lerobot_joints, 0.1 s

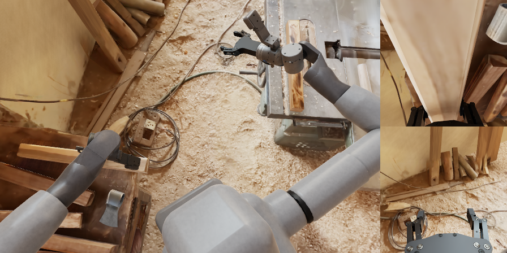R joints 89 88 -95 -99 81 22 7, 556 -391 221, 85 25 -47, 33 -94 8, 71. L joints -128 32 133 -109 -11 29 -72, 431 232 132, 24 34 -91, -79 61 1, 45. Camera 118 29 1003, 27 -16 -95, -50 -87 0
{"right_j1.pos": 88.7, "right_j2.pos": 88.1, "right_j3.pos": -94.7, "right_j4.pos": -99.2, "right_j5.pos": 81.4, "right_j6.pos": 22.4, "right_j7.pos": 6.7, "right_grip.pos": 98, "left_j1.pos": -127.8, "left_j2.pos": 31.9, "left_j3.pos": 133.5, "left_j4.pos": -109.3, "left_j5.pos": -11.2, "left_j6.pos": 28.5, "left_j7.pos": -71.6, "left_grip.pos": 63}

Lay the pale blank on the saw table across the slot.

{"right_j1.pos": 92.0, "right_j2.pos": 84.1, "right_j3.pos": -94.7, "right_j4.pos": -102.8, "right_j5.pos": 70.7, "right_j6.pos": 19.1, "right_j7.pos": 19.4, "right_grip.pos": 100, "left_j1.pos": -127.8, "left_j2.pos": 31.9, "left_j3.pos": 133.5, "left_j4.pos": -109.3, "left_j5.pos": -11.2, "left_j6.pos": 28.5, "left_j7.pos": -71.6, "left_grip.pos": 0}
